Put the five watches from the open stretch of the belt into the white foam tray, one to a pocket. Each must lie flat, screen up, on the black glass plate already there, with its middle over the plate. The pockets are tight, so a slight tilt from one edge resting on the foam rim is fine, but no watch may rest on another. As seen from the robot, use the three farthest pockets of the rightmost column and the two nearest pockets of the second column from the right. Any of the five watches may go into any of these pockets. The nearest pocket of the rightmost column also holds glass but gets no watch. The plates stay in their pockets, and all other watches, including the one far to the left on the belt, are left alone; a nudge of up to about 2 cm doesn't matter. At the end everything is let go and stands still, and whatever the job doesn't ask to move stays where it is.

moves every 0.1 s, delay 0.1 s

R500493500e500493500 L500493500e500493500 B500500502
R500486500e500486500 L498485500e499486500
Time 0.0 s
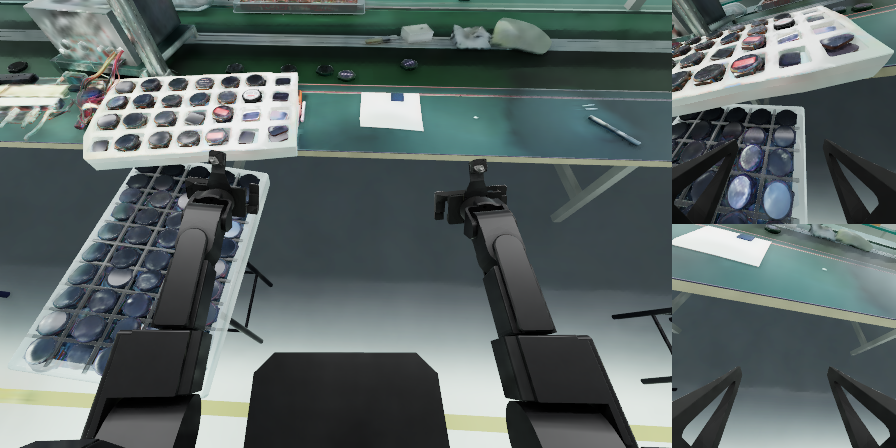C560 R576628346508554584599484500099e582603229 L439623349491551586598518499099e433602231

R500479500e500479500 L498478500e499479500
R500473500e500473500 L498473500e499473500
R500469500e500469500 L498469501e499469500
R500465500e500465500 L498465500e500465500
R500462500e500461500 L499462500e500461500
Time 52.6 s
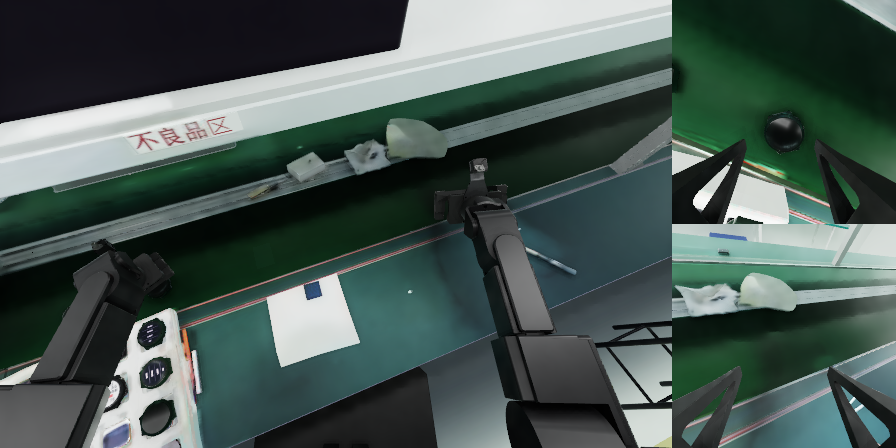C560 R573631349508554584599484501099e580606231 L390655297481597517569501572080e404594215

L502502500
L502501500
hold
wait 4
L499504502
L499508504
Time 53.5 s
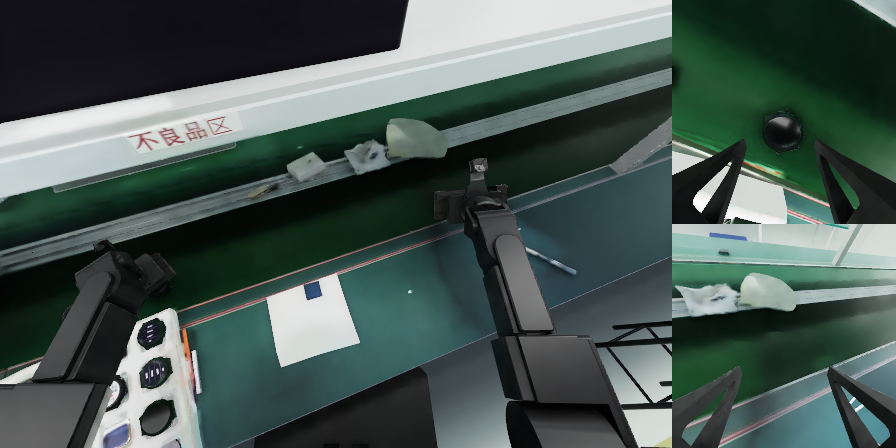C560 R573631349508554584599484501099e580606231 L391655297482597517569500572080e405594216

L499511502
L500512501
L499509499
L500506499
L499502499
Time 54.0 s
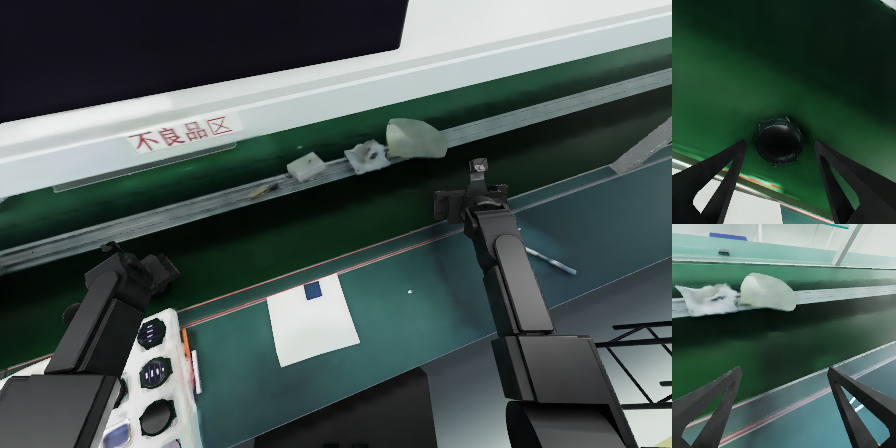C560 R573631349508554584599484501099e580606231 L391660298482597517569500572080e406595217

hold
hold
hold
L500499500500500500462
L500499500500500500462
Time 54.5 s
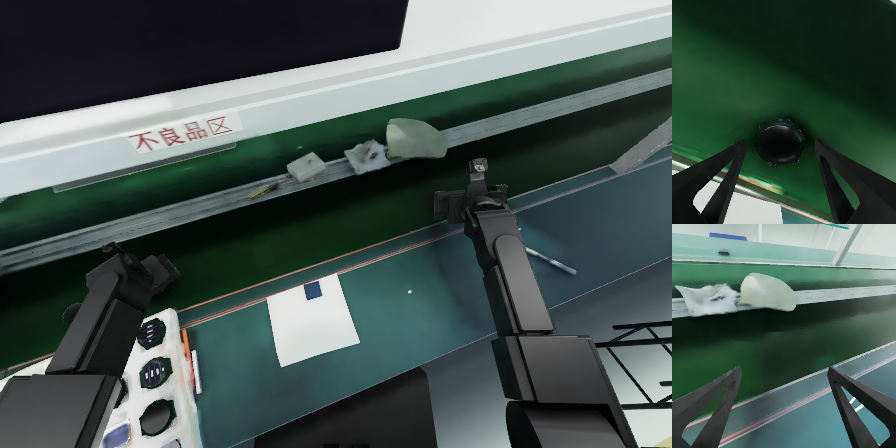C560 R573631349508554584599484501099e580606231 L391660298482597517569500572073e406595217

L500499500500500500475
L500499500500500500489
L500499500500500500489
L499499500500500500489
L499492500
L499485500
L499469500501502501490
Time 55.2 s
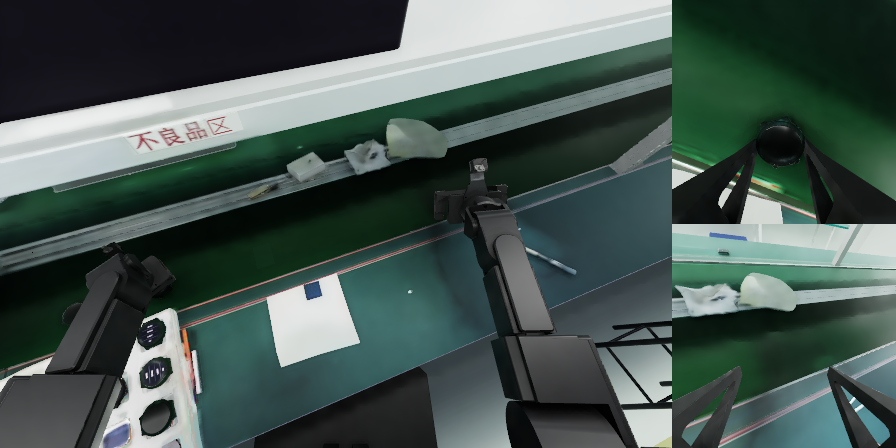C560 R573631349508554584599484501099e580606231 L391660298484597516569500573053e405595217

L497456501502505502490
L495448487502510504490
L498448473502513504490
L504465448502516503490
L507479434502517502490
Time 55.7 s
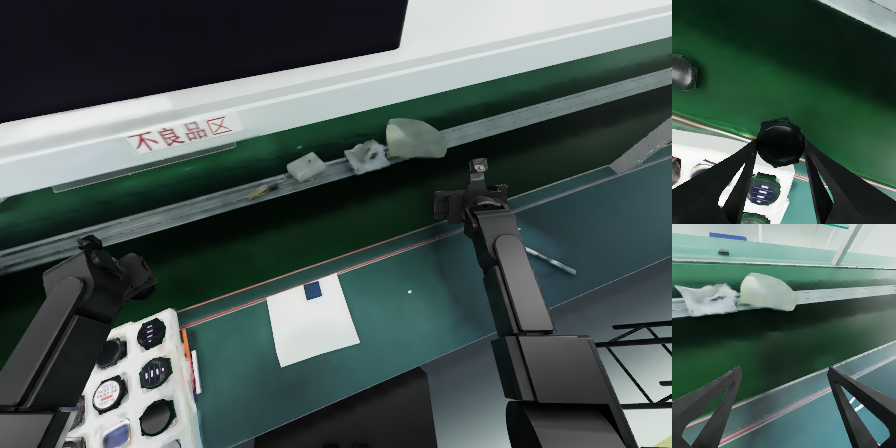C560 R573631349508554584599484501099e580606231 L393643291486597518577499563053e399587206

L510491422500516501490
L511492424500517501490
L510490427501517502490
L511492425500516501490
L510494430499514500490
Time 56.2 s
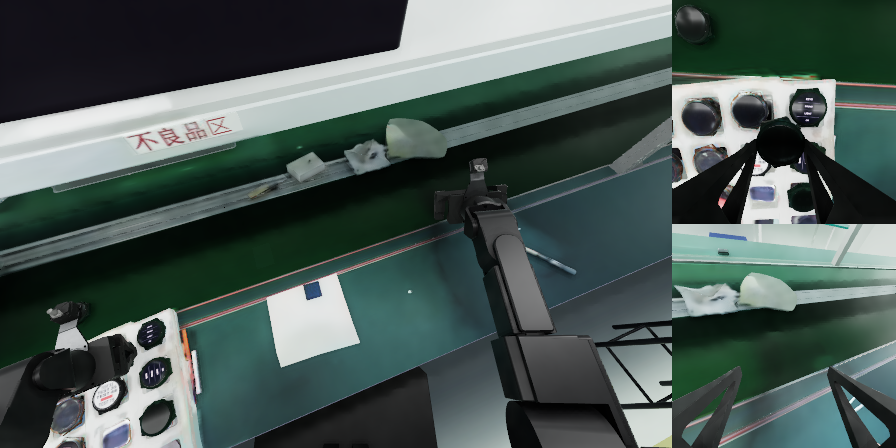C560 R573631349508554584599484501099e580606231 L397640255491597524593500537053e397567172

L509496437498512500490
L507500451499508500490
L506504459499505501490
L503510472
L500515479
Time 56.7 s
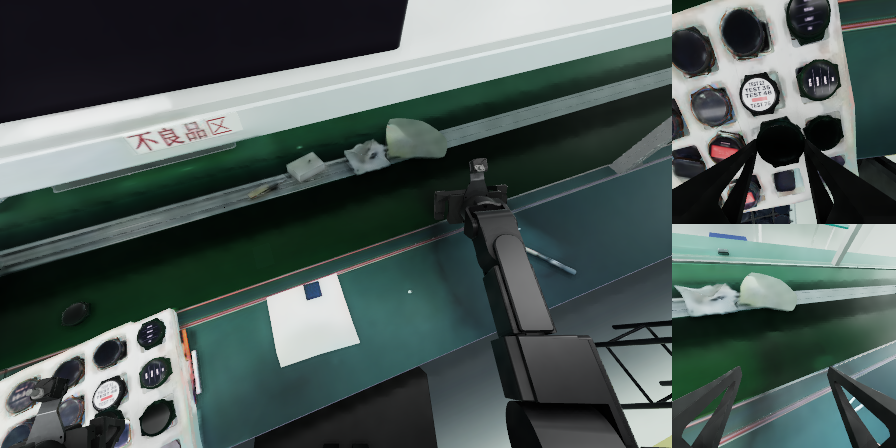C560 R573631349508554584599484501099e580606231 L402641231496597526598499522053e401549156

L499514487
L499510492
L499504498
hold
hold
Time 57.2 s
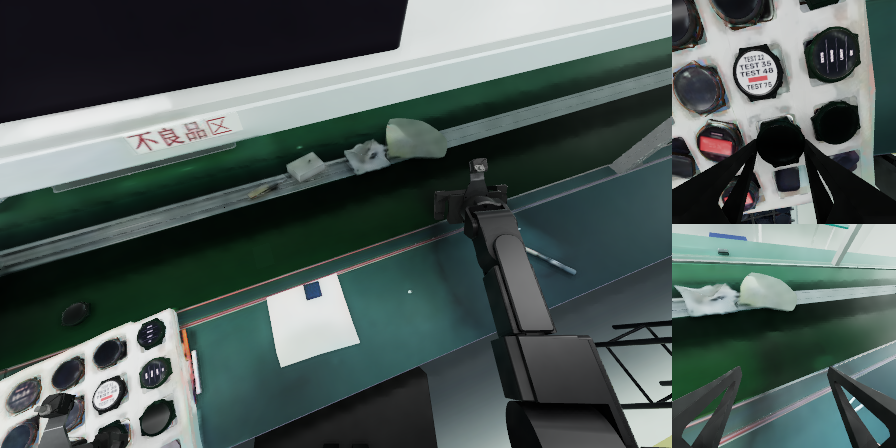C560 R573631349508554584599484501099e580606231 L402646226495597524597499523053e402549155

hold
hold
hold
L500502500
L500504501
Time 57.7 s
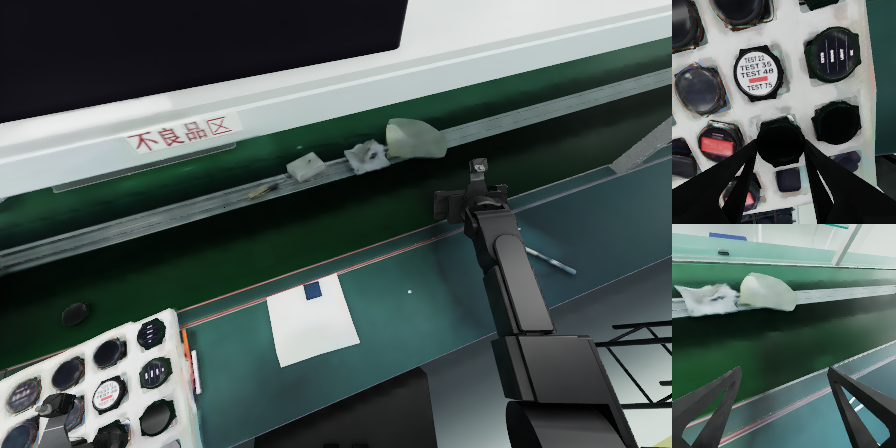C560 R573631349508554584599484501099e580606231 L402646226495597524598500522053e402549155

L500505501
L500505501
L500504500
L500503500
hold
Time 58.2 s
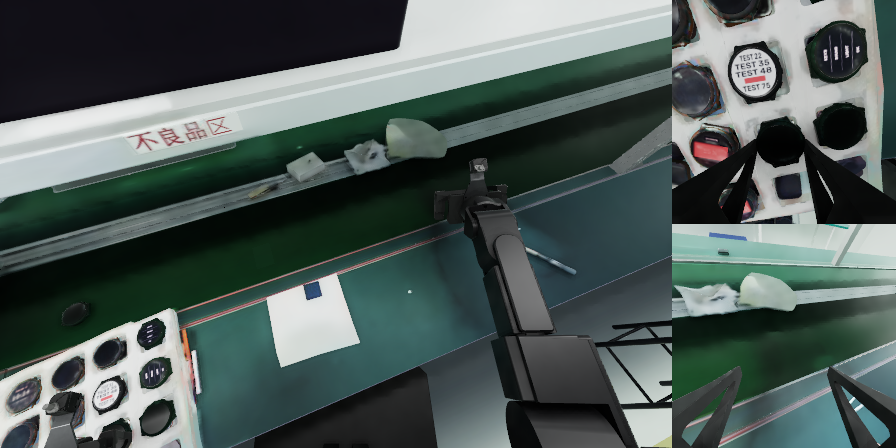C560 R573631349508554584599484501099e580606231 L402648226495597524598500522053e402551156

hold
hold
hold
L500499500500500500514
L500499500500500500512
L500499500500500500510
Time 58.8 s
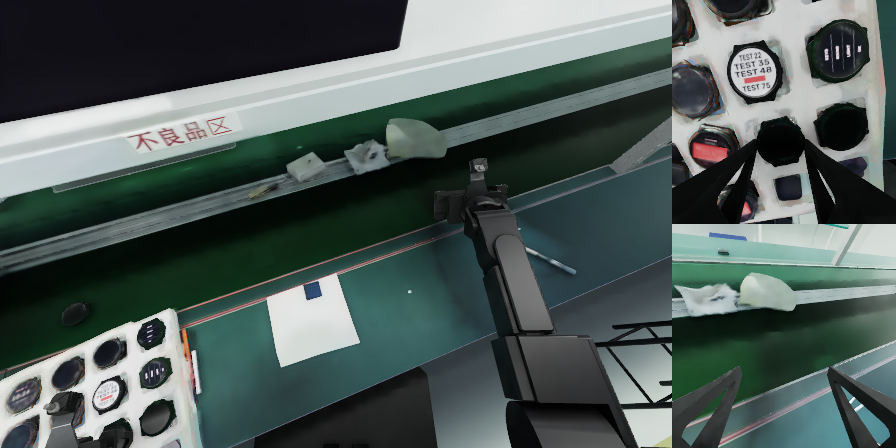C560 R573631349508554584599484501099e580606231 L402649226495597524598500522059e402551156

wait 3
L500493500
L499487500
L494477506501499500519
L489470512501499500519
L478475526501499500511
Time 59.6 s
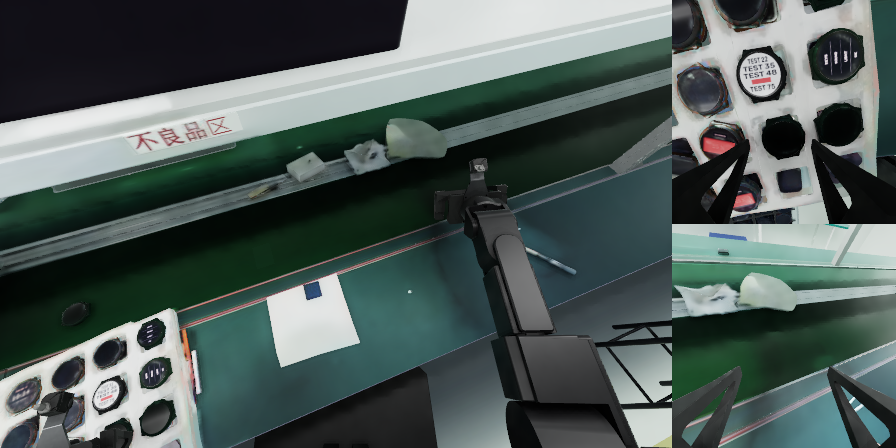C560 R573631349508554584599484501099e580606231 L401645227495597523597500524076e401550157

L467481538501499500500
L456489549502497501500
L449495551502496502500
L447499548501495502500
L447499547500494502500
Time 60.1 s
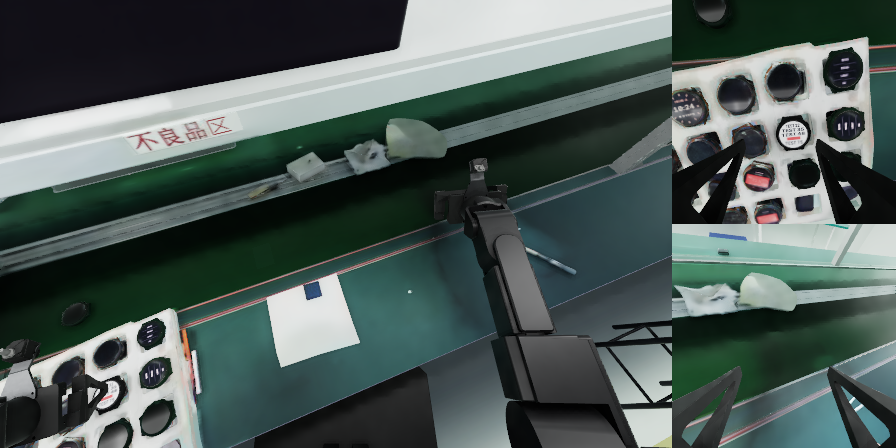C560 R573631349508554584599484501099e580606231 L385639246495597524596498528082e391552168

L447498548500494501500
L447498549500494501500
L447500546499494501500
L448501545499494501500
L454511537499494501500
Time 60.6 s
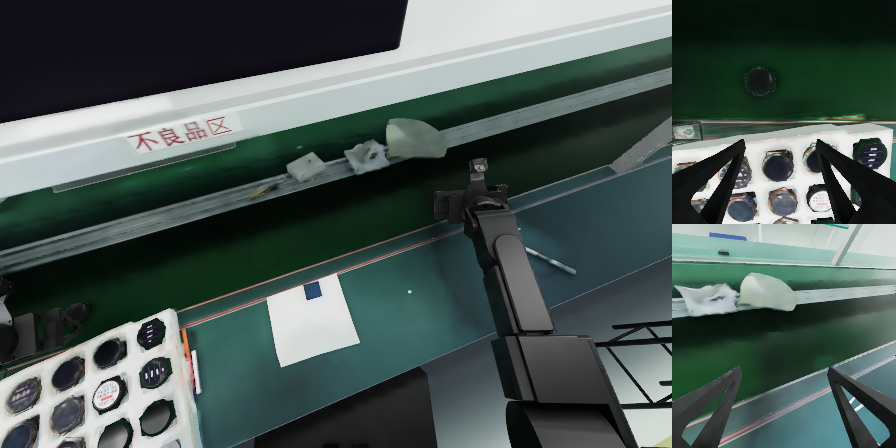C560 R573631349508554584599484501099e580606231 L361639270492597524593499536082e381558189

L462521529499494500500
L475530514498495499500
L483533504498496500500
L491530496498498500500
L499526495
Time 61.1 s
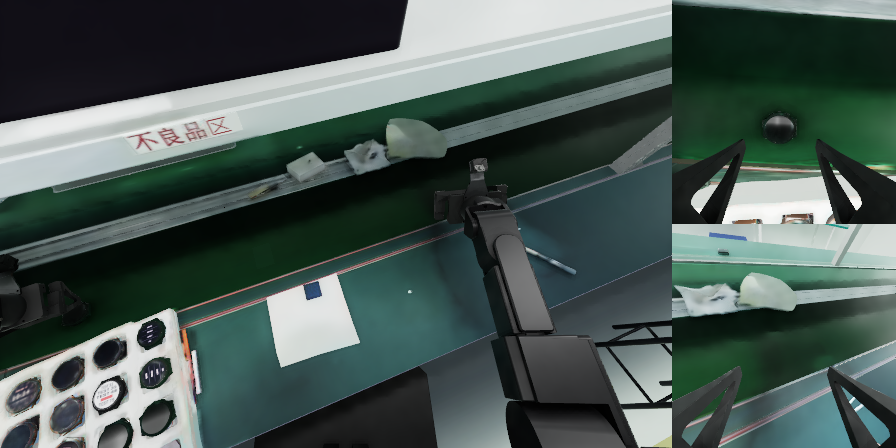C560 R573631349508554584599484501099e580606231 L348649282490597524591499541082e378564207

L498515495
L498507498
L498502499
hold
hold
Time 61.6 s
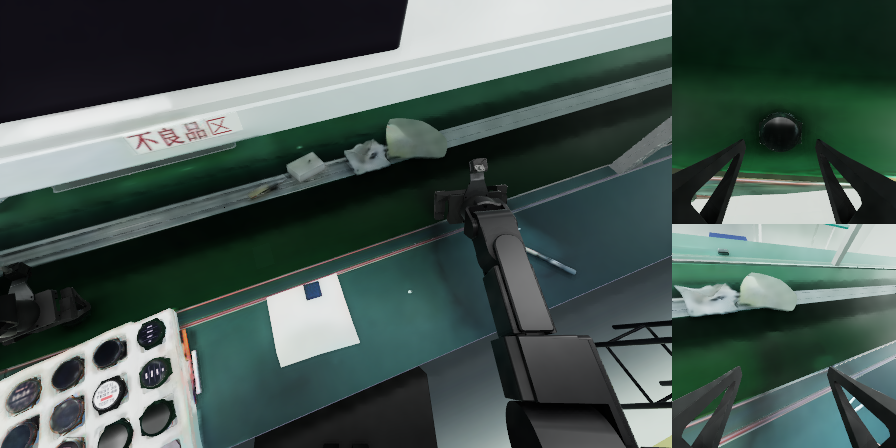C560 R573631349508554584599484501099e580606231 L348655281490597523591499541082e380567210

hold
L499505501
L498509502
L498511501
L498511499
L498508498
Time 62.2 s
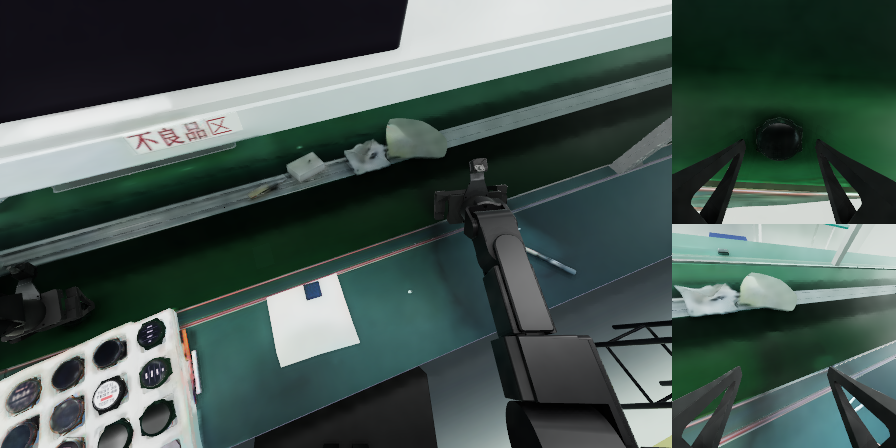C560 R573631349508554584599484501099e580606231 L348658282490597523591499541082e380569212

L499505499
L499502499
hold
hold
hold
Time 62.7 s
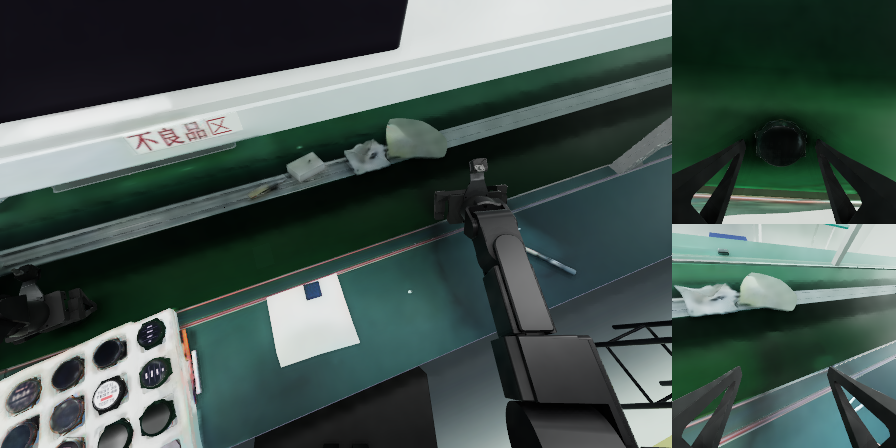C560 R573631349508554584599484501099e580606231 L347660282490597523591499542082e381570213

hold
L500500500500500500460
L500500500500500500460
L500499500500500500473
L500499499500500500487
L500499500500500500487
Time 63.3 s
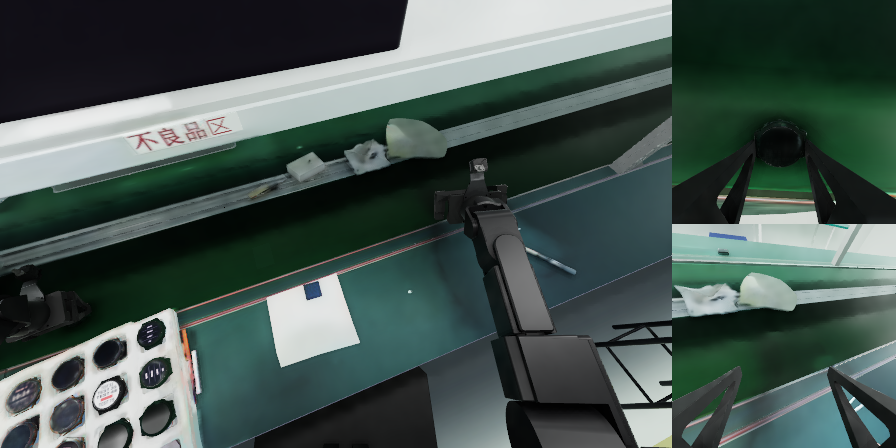C560 R573631349508554584599484501099e580606231 L348661282490597523591499541055e381570213

L500499500500500500487
L500492500
L500485500
L501471500
L500459502
L505448497502501502490
L514444491503501502490
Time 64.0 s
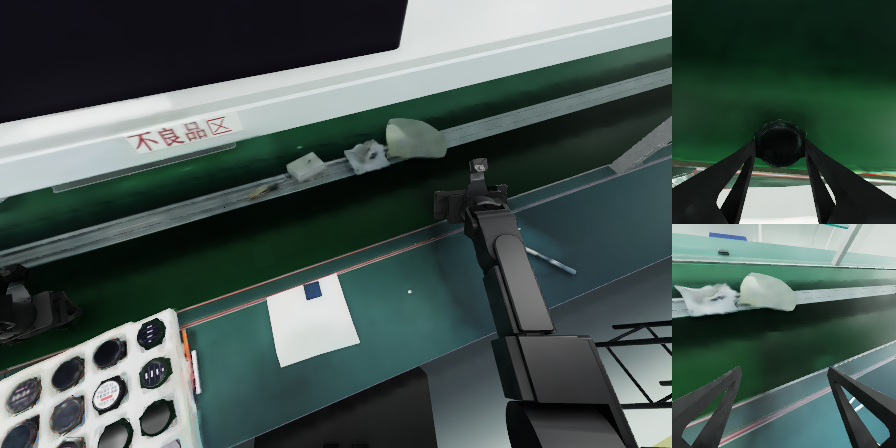C560 R573631349508554584599484501099e580606231 L348652279490597520590500544055e380566206

L535462472502503500490
L547477461502503499490
L556490453502502498490
L558496450
L554494451
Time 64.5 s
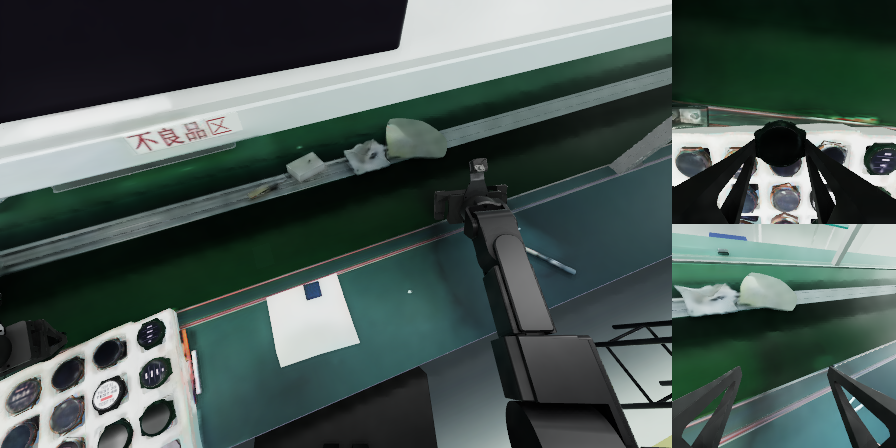C560 R573630348509554584599484500099e579605230 L363640261489597520590501544055e382557184

L552492452501501500490
L552493451e538491449
L554494450e542488450
L552494449502499498490
L550494449
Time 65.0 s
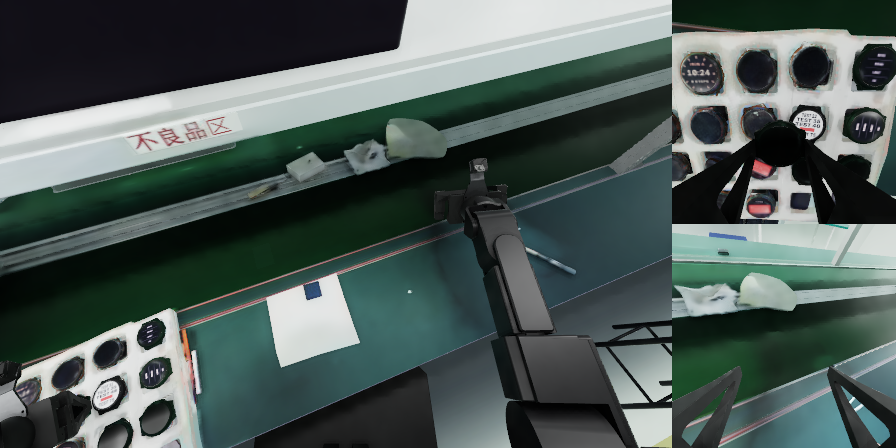C560 R573630348509554584599484500099e579605230 L386639235488597521589502545055e400553159

L547495454
L545497458
L535501467
L529507472
L518511483
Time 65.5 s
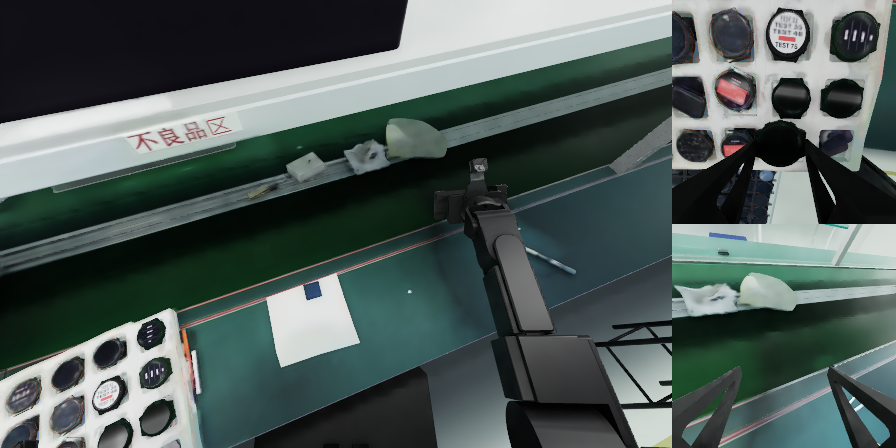C560 R573630348509554584599484500099e579605230 L405640214488597522589501545055e416544144

L510515487e513506496
L502513491e509507499
L501510496
L499503501
hold
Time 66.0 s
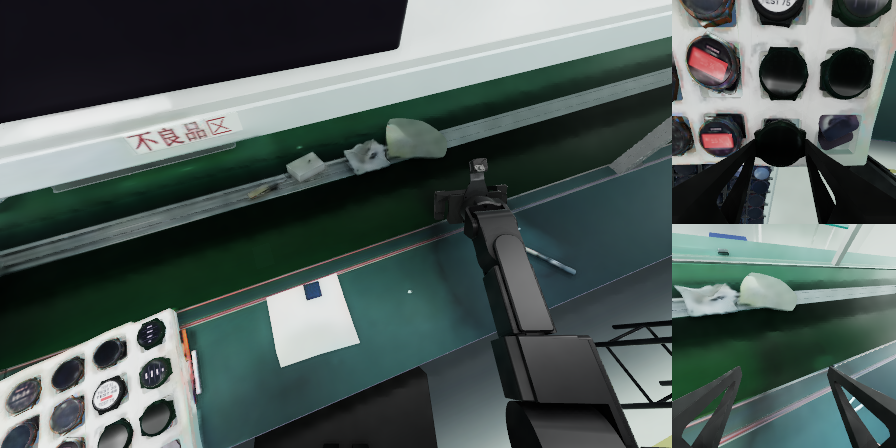C560 R573630348509554584599484500099e579605230 L409645210489597522589500545055e421546143

hold
hold
L500503501
L501506500
L501507501
L501507500
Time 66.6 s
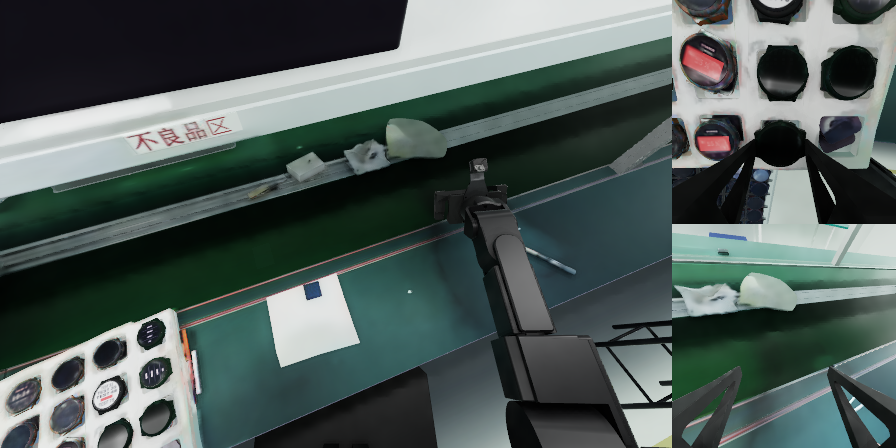C560 R573630348509554584599484500099e579605230 L409646210489597522589500545055e421547143

L501505500
L501504500
hold
hold
hold
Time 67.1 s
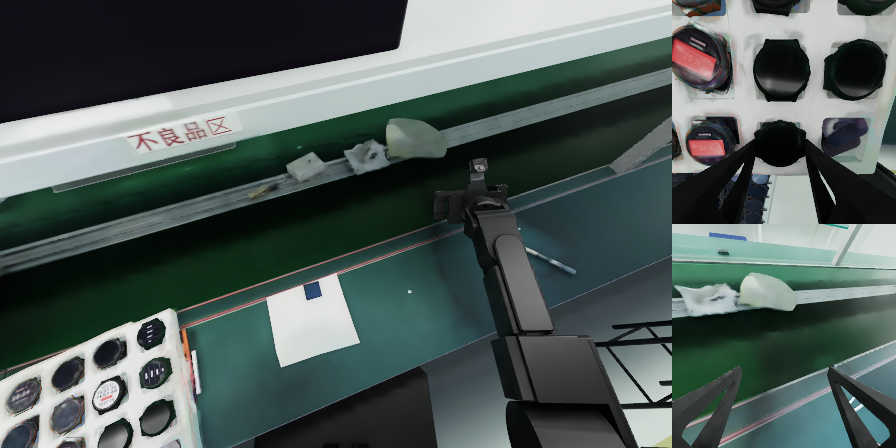C560 R573630348509554584599484500099e579605230 L409648210489597522590500545055e421549144

hold
L500499500500499500514
L500499500500499500512
L500499500500499500510
hold
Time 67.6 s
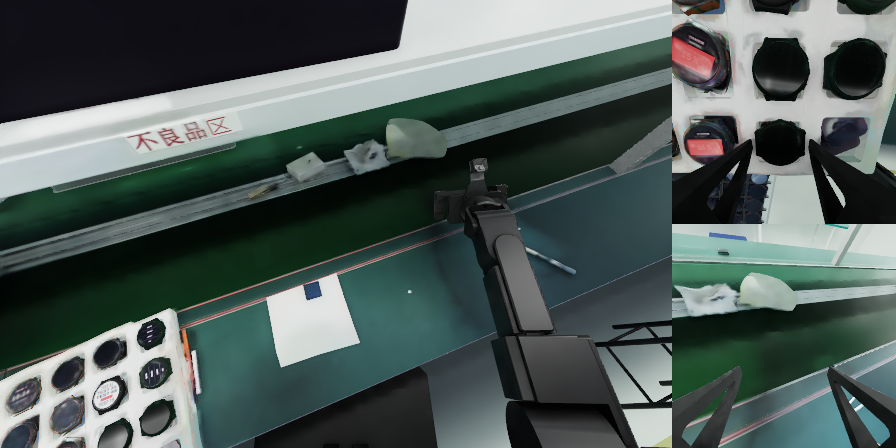C560 R573630348509554584599484500099e579605230 L409649210489597522589500545065e421548143

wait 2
L500492501
L500485500
L500471501
L500461499
L501463500
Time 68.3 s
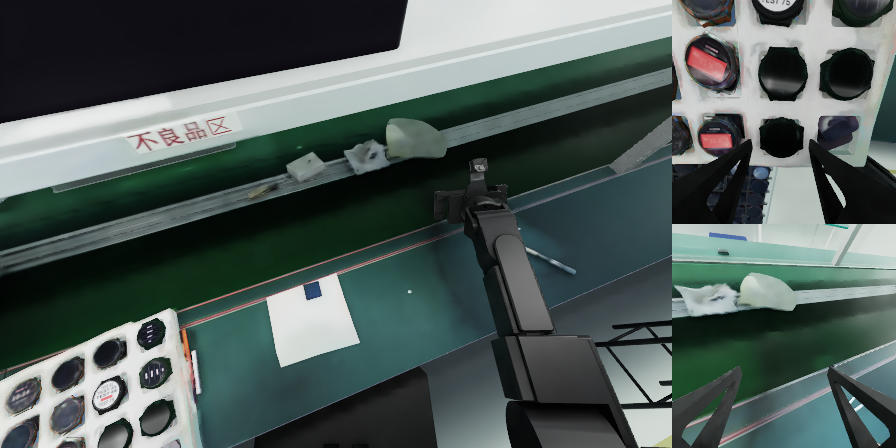C560 R573630348509554584599484500099e579605230 L409643210488597521589501546065e422546142

L502470502
L502480502e509488494
L502486500e511493494
L501492500
L500495501
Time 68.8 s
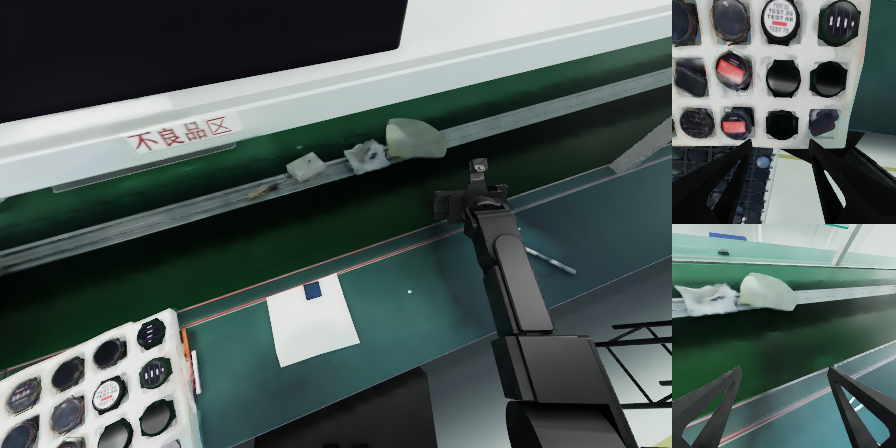C560 R573630348509554584599484500099e579605230 L409634210489597521589500546065e424539139

L499496500
L499496500
L500496500
L500496500
L500497500
L500498499
hold
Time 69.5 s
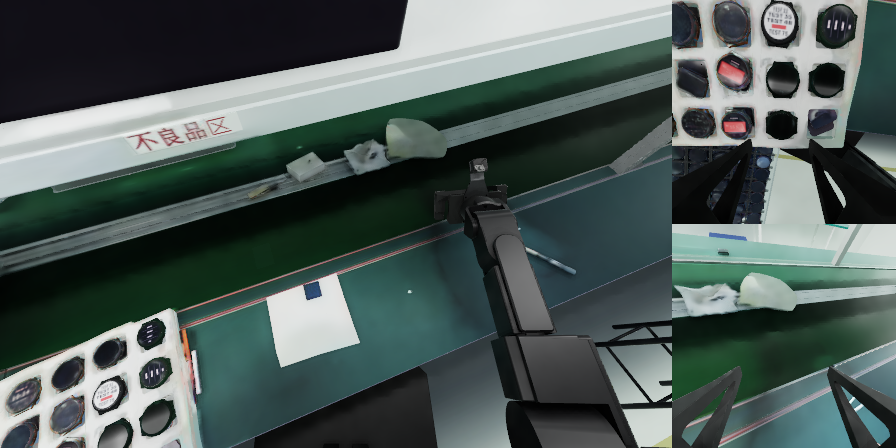C560 R573630348509554584599484500099e579605230 L409633210489597522589500546065e424539139

hold
hold
hold
hold
hold
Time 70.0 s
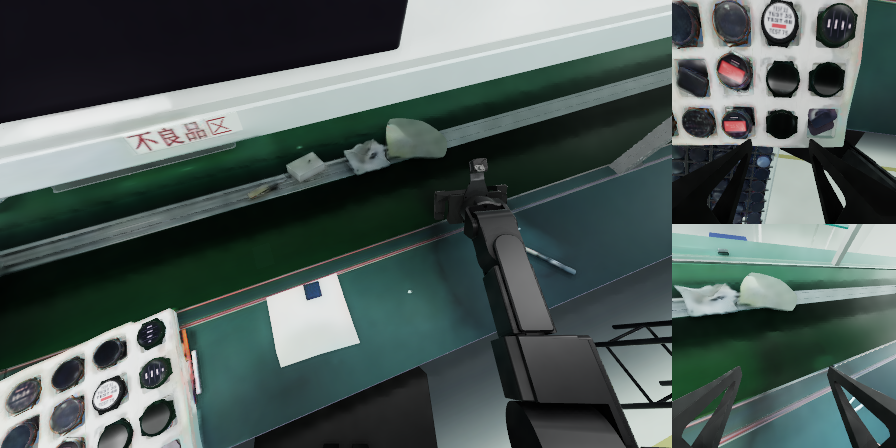C560 R573630348509554584599484500099e579605230 L409633210489597522589500546065e424538139

hold
hold
hold
hold
hold
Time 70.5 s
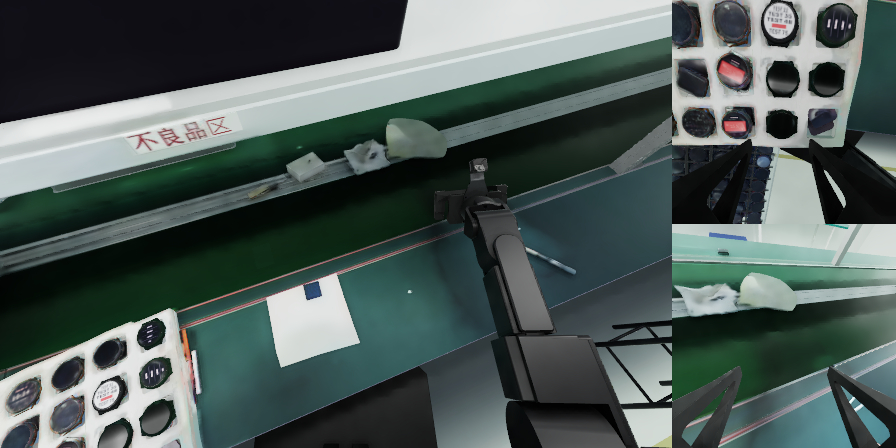C560 R573630348509554584599484500099e579605230 L409633210489597522589500546065e424538139

hold
hold
hold
hold
hold
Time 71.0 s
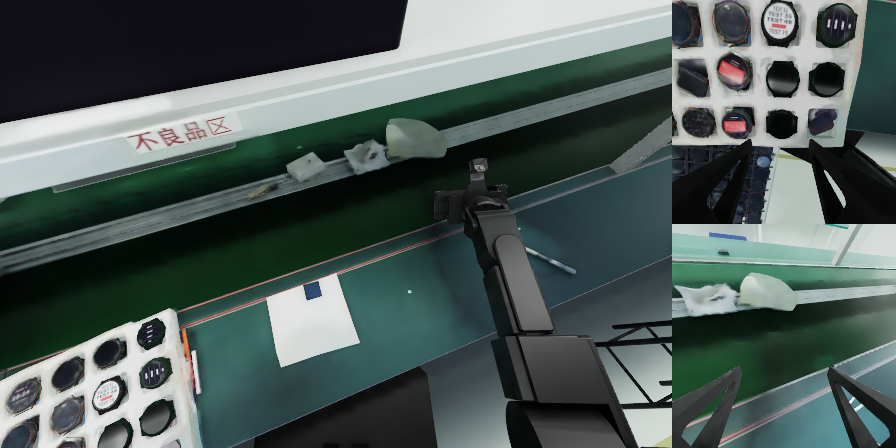C560 R573630348509554584599484500099e579605230 L409633210489597522589500546065e424538139

done
